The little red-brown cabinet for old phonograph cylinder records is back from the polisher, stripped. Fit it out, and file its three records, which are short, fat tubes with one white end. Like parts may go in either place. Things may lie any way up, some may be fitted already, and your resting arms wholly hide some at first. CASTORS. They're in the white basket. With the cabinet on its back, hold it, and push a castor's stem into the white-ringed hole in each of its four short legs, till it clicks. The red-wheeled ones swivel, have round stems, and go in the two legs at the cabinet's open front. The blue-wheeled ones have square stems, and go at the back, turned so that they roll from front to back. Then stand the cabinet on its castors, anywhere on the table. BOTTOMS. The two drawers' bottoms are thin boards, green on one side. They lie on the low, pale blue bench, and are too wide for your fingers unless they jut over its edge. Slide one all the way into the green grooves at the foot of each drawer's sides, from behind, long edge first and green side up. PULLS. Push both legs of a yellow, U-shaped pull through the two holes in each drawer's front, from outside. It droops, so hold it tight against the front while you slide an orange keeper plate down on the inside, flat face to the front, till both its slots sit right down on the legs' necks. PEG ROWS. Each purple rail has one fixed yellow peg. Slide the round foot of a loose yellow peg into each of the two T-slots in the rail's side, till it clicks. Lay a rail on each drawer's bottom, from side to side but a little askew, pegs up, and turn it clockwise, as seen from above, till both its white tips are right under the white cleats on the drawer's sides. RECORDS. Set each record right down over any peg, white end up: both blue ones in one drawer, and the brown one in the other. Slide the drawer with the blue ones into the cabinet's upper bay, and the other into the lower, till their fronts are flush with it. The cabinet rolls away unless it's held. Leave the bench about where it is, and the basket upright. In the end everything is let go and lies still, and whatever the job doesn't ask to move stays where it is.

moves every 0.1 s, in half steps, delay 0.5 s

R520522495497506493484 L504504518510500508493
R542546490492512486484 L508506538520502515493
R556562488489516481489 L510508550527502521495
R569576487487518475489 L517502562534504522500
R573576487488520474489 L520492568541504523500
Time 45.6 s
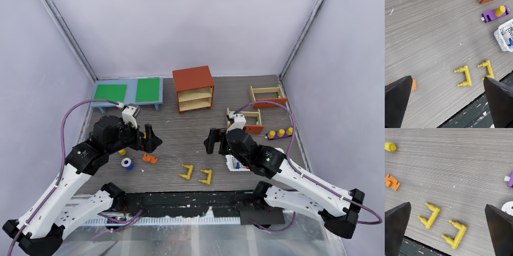C560 R524677342460554574591529528090 L457667343553553566584474453091

R568566489492520477492 L520486563542506520500
R569570488492522477483 L521484561545506521491
R570570490491522475484 L521488561548506524491
R563560493493520479488 L519490551540506521493
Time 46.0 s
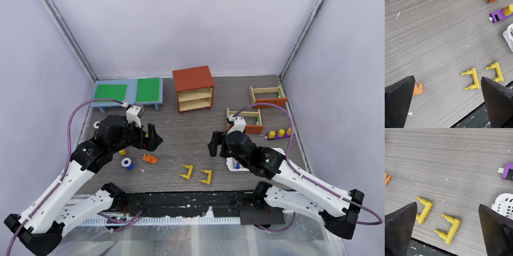C560 R527683340464560572593525526073 L459670347550555567586482451084

R565562493492522477493 L519494553542506525500
R568564491494522476493 L518490555545504526500
R562558492495520478495 L520488548540504521500
R568562489495520478500 L520492550541504523493
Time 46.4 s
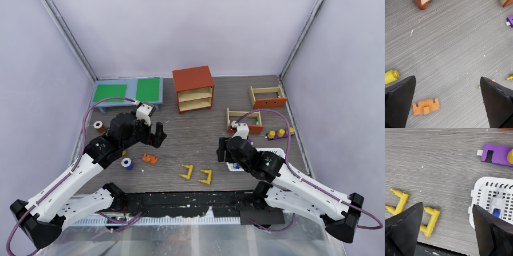C560 R535692338475567570597516519054 L462672354546551573585500447079

R568562491495520478500 L518488555542504525493
R562558492495518480500 L518486549539504522495
R547538496497514484500 L521490552541506528494
R529514500501510488500 L523490555544508530494
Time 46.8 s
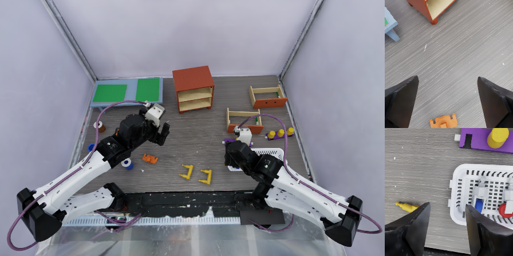C560 R542701336486572568599508512041 L465676360542545579581520445075

R520504504503508492500 L527492560549508535492
R517502503503506492500 L529496564550508539500
R517502503503506492500 L529490564552508538494
R517502503503506492500 L529484564554510537500
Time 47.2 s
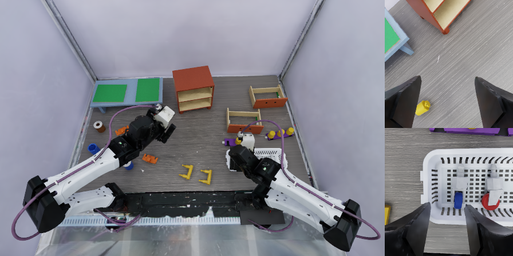C560 R549710334496576565600501505041 L468679365539540583575538446068

R516504502504506494500 L526482563554508537491
R513504501502504495500 L524482562553508535494
R508504499 L525486559553508535492
R504502500 L524488557552510533500
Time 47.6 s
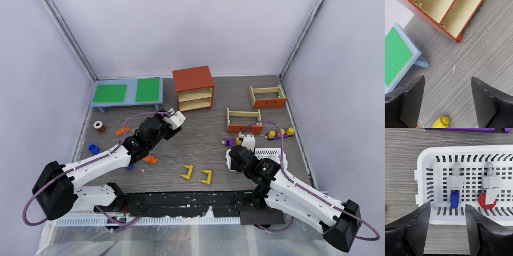C560 R550710334497576565600500504041 L473684373536534587563560450059

L523494555552510533495
L522498554550510532500
L518500555549510531500
L517502558549510531500
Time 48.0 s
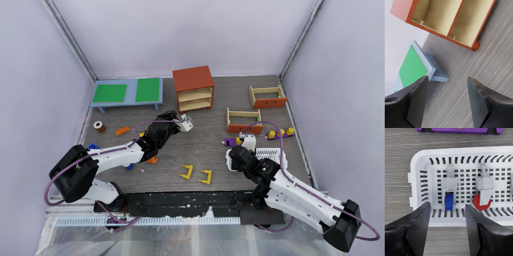C560 R552711334501575566600497502041 L477690381535525590545580460050

L519492557549510526500
L525480555547510521500
L528460551545510512500
L526448548542510505500
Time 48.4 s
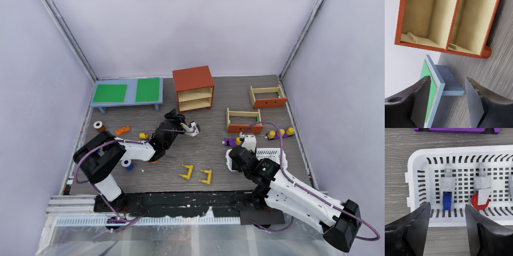C560 R552711334502575566600496502041 L481698387537517591524593473045

L519450542535508504500
L515458537529506502500
L514464531525506502500
L513468529522506501500
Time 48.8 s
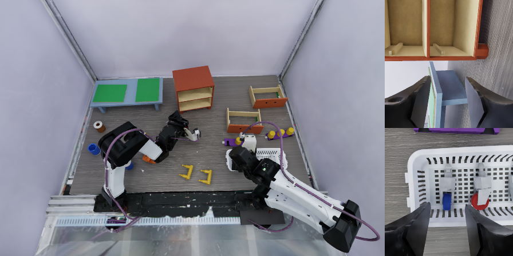C560 R552711334502575566600496502041 L482709393538513592504599484045

L512472527520504500500
L511472528520504500500
L510470526517504499500
L507468521516504497500
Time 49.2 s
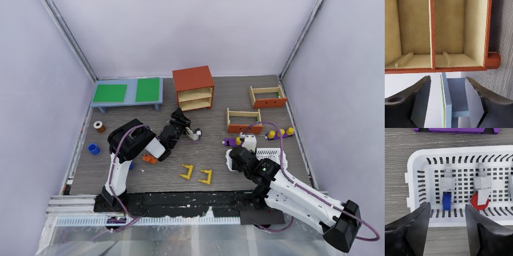C560 R552711334502575566600496502041 L484709397540505591498600495045

L506464519513502494500
L506464517512502492500
L506466517512502492500
L505468515510502493500
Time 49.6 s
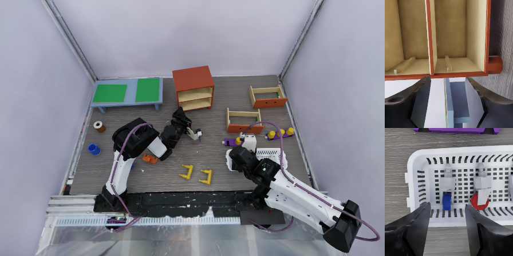C560 R552711334502575566600496502041 L486710399542503591494600500045

L504472514510502493500
L501482508507502497500
L501492502
L502500499
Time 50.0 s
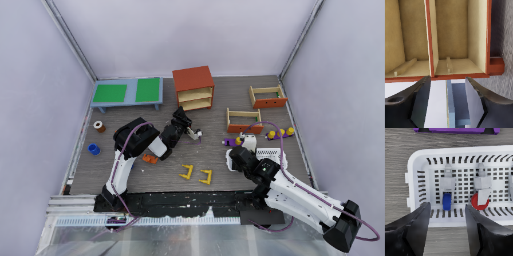C560 R552711334502575566600496502041 L486710400542502591493600501045

hold
hold
hold
hold
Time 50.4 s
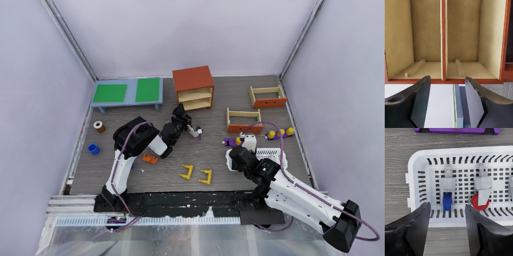C560 R552711334502575566600496502041 L486706401543496590496600506045

hold
R495506509501502502500 L509502516496500502500
R492512517502502504500 L519502533
R489520525504502505500 L527502549
R486524528504500505500 L527510556493500503500
R486528528504498505500 L524520557490500507500
R488530527 L525520559490500507500
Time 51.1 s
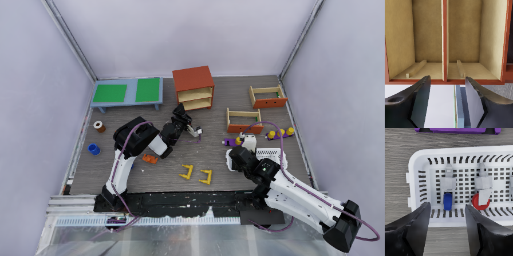C560 R552711334501575566600497502041 L486706402543496590496600507045

R489520520 L518522540492500506500
R491516515503496501500 L516520536491500504500
R491512513 L514520531491500504500
R496516511 L516514536493500503500
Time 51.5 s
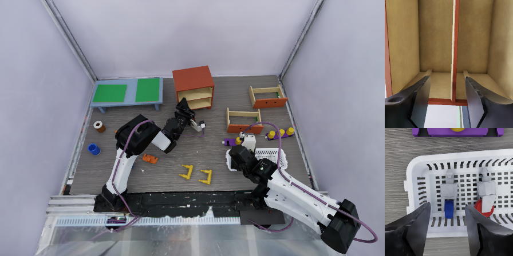C560 R552714337502575566600499499041 L491703409543493590498600509045

R499514507 L511512528495500502500
R498514505501500497500 L503514516495500502500
R496514506 L498518505493500503500
R500516504 L499516503495500502500
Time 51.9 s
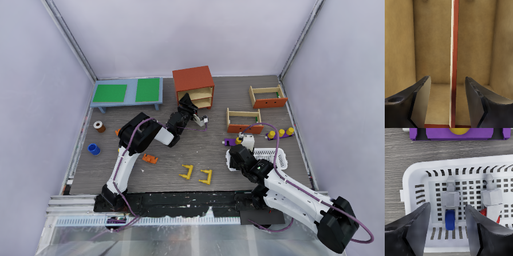C560 R551718339501574567600500499041 L494703416543493590497600509045

R503518501 L499512503
R503514501501500497500 L499512503
R503514501499500498500 L499510503
R504514500498502496500 L499508503
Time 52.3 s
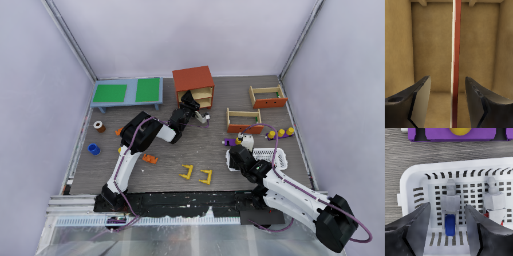C560 R551721340501574567600500499041 L496703419543493590497600509045

R504510500 L498504501
R502506499
hold
R503504501
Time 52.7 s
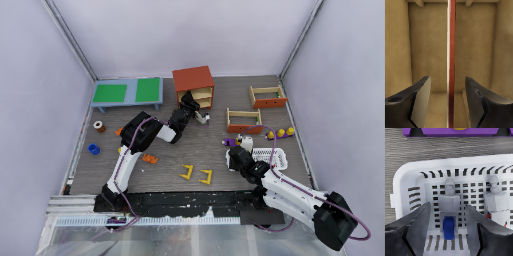C560 R552724339501575567600499499041 L496704419543495590496600508045

R503504501
R503504501
R504504498
R505504498
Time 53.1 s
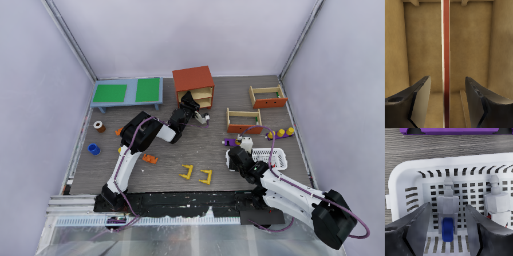C560 R552725339502575566600498499041 L496705420543496590495600507045

R505504498
R505502498
R505502498
R505502496
R503502497
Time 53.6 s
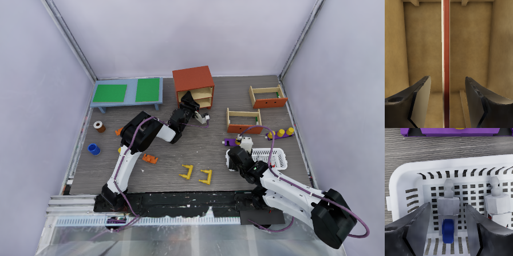C560 R552725340502575566600498499041 L496705420543496590496600506045

R503502497
R505502498499500498460 L500498500500500500460
R505502498499500498460 L500498500500500500460
R503502497497500499474 L500498500500500500468
R500502496497498499478 L500498500500500500494
R500502496497498499478 L500498500500500500494
R500502496497498499478 L500500500500500500494
R508480488494500496490 L502496490482502499494
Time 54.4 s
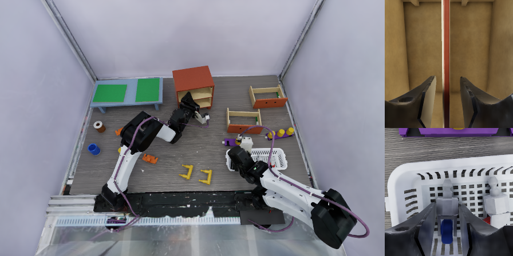C560 R552725340503574567600498499025 L496705420543496590496600506019

R513456481490500492490 L504492480466502498494
R512428483490500493490 L501498469449502499494
R503404497 L496504458438502499494
R494418507 L497512460449502499494
R476426520508496507490 L497514460451502498494
R459432530511492510490 L498516457451504498494
